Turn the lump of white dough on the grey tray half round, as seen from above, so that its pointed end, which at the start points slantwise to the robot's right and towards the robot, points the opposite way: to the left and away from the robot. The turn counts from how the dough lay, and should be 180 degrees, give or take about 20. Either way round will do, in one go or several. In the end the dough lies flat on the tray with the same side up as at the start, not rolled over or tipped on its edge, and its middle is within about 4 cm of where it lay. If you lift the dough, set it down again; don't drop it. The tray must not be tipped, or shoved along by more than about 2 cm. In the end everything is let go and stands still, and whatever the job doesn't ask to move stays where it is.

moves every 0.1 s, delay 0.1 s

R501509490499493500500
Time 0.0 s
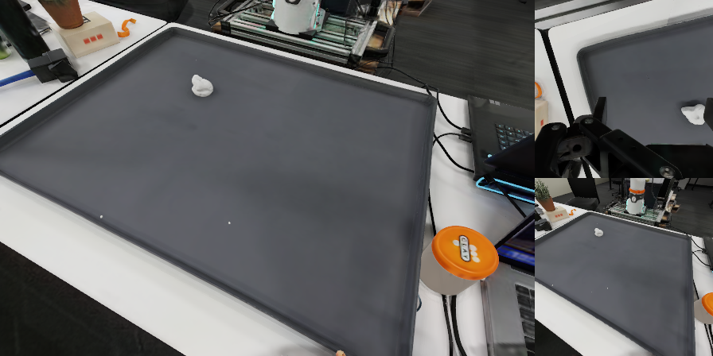C554 R459528434502598517577509436088e541437506

R501517480498485500500
R502534464496473500500
R503547453495464499500
R504558449495458498500
R504563449495456498500
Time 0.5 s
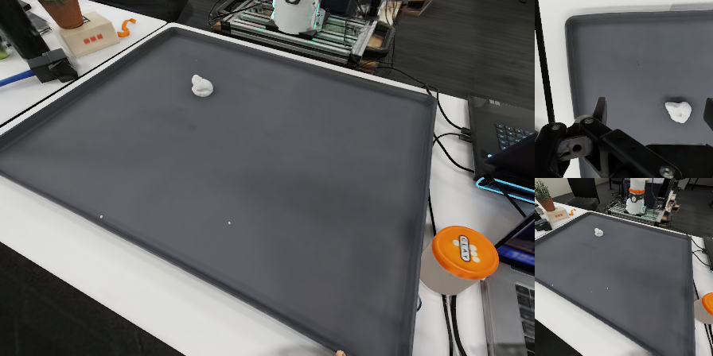C554 R460541420496599512595507468088e535436499

R503567452495455497500
R502568455495455496500
R502570460495455495500
R501572463495455494500
R499566470496460495500
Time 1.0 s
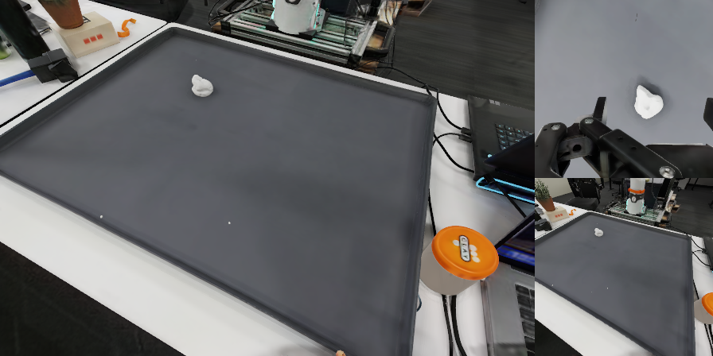C554 R462566404497600503597502524088e524436483

R498560476497464496500
R496545482498473497500
R495532486498480498500
R494516489498488499500
R494506491498493500500
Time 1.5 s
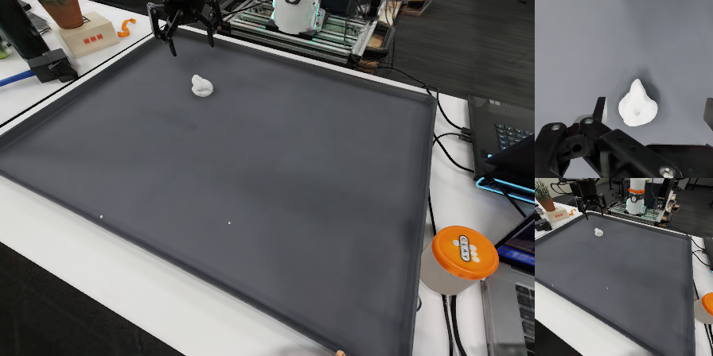C554 R463581400500600502586499551088e518438469

R495499493498496500500
R497497494
R497497495
R498498496
R498498497
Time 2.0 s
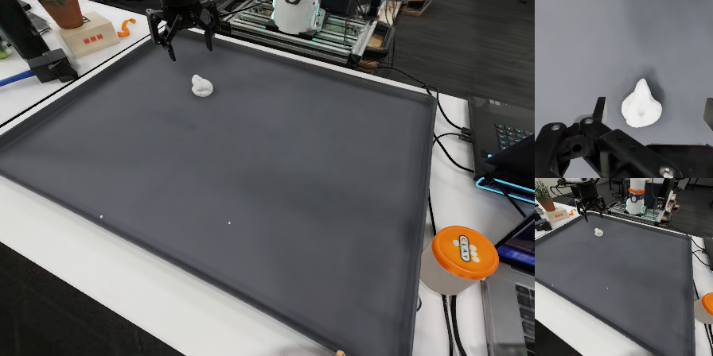C554 R462582399500600501585500553088e517439467

R499499498
hold
hold
hold
hold
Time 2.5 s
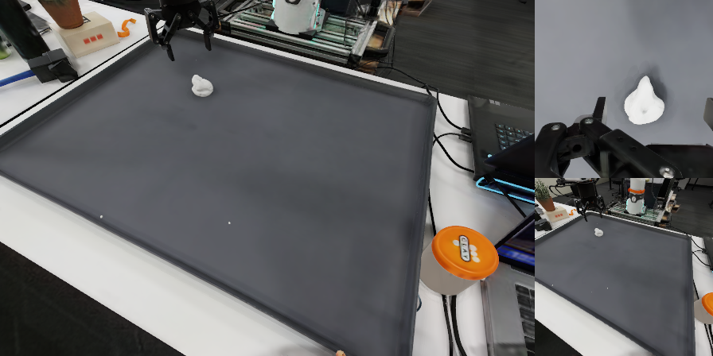C554 R462581397500600500584500554088e517439465

R505504492
R510507483
R513517478
R514526476
R510538482
R505546489
R501540494
